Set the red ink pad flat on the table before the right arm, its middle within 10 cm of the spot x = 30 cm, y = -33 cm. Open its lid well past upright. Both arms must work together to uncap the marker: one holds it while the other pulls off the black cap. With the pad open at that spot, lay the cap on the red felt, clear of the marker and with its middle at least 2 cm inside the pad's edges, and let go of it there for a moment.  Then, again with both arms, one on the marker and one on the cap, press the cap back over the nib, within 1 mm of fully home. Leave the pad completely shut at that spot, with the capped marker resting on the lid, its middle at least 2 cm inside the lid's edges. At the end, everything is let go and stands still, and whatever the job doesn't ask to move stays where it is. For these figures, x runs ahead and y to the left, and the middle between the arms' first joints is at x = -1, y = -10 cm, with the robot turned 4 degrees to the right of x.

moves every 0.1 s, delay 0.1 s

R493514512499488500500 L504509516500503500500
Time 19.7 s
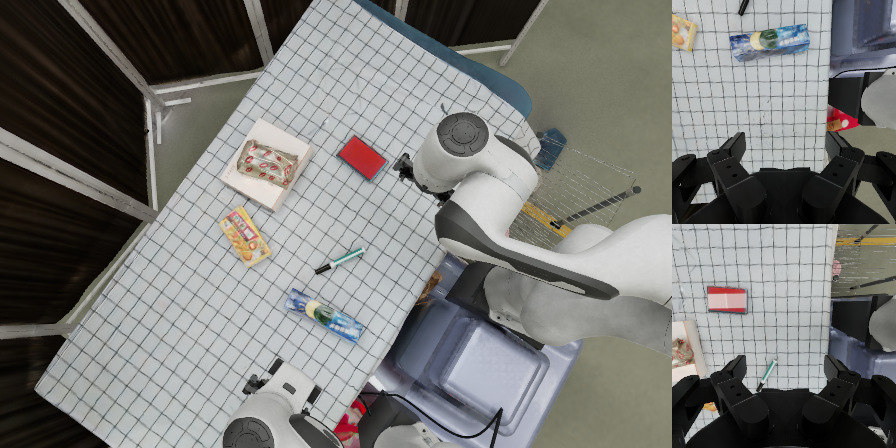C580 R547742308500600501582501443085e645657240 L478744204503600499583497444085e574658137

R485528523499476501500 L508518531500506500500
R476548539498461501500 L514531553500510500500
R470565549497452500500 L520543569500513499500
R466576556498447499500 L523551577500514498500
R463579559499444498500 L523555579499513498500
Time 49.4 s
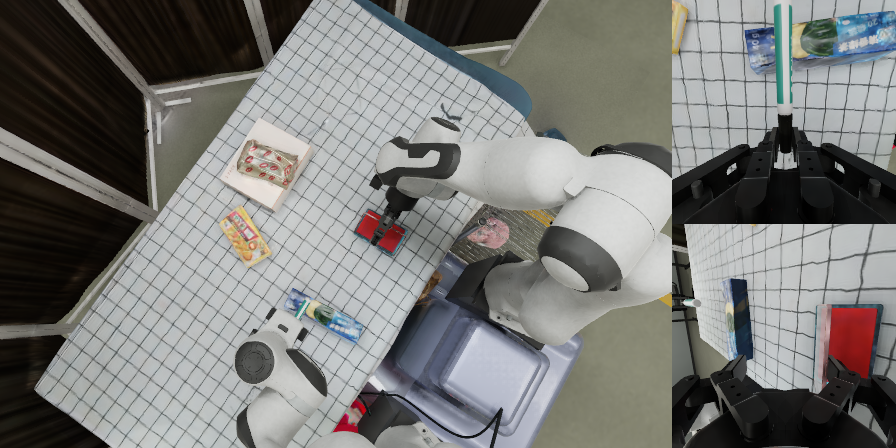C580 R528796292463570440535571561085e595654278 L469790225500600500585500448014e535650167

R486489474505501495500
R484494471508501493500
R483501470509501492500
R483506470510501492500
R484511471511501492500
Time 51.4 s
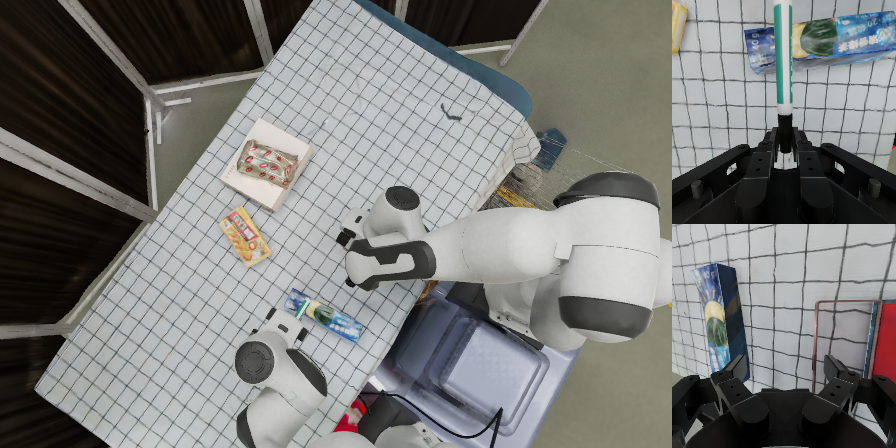C580 R516801270477590464547543577085e592653265 L469790225500600500585500448014e535650167

R501500502
R502498502
R502497500
R502497499
R501497499
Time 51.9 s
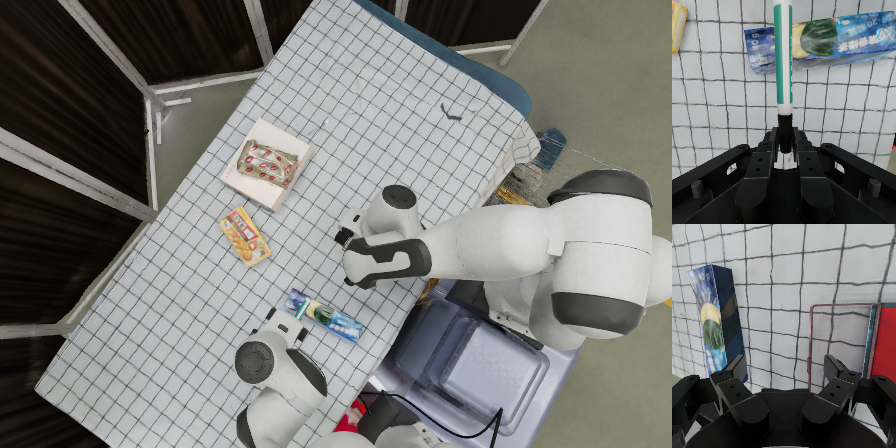C580 R515802270478591464548542577085e591654266 L469790225500600500585500448014e535650167

R502497499
R502497500
R502497500
R502497500
R505479505499506498500 L513500513
R509462511497513495500 L527501527
R521452528493525492500 L545502545
R533448543489533490500 L558502559
R546462558486538488460 L564503565
R553478566484540488460 L565504567
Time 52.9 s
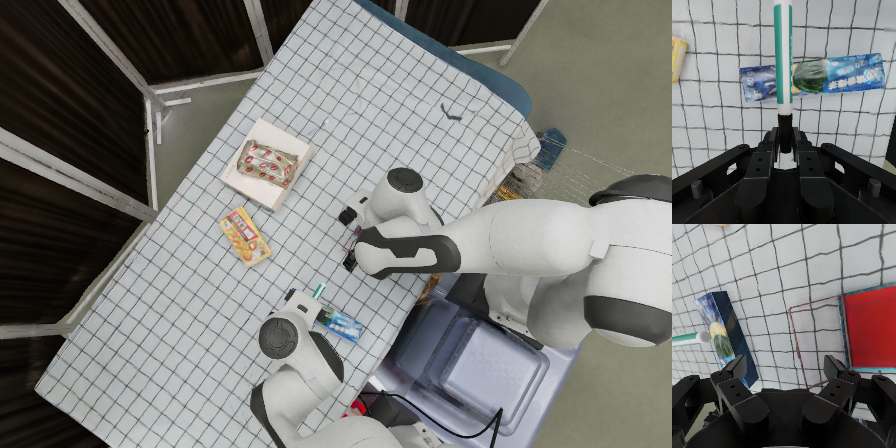C580 R519791280478591465569540560084e602651264 L481790237499600500585501448014e537650170

R554493568483540487460 L563505566
R552503568482539486475 L561506565
R548506567481538485491 L559506564
R544507568480537485500 L559507565
R540508571480536484500 L558508567
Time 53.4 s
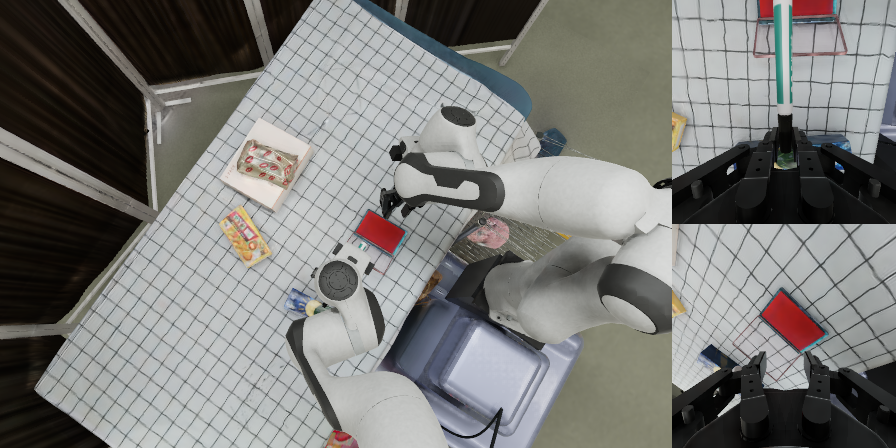C580 R540786307473588461594532509042e611650266 L505790262498600500585501448014e536652178

R539510574480536484500 L558510568
R538518574479537483500 L556515571
R537525574478537482500 L554519573
R522534548482526486500 L551523576
R506541524487515490500 L549526578
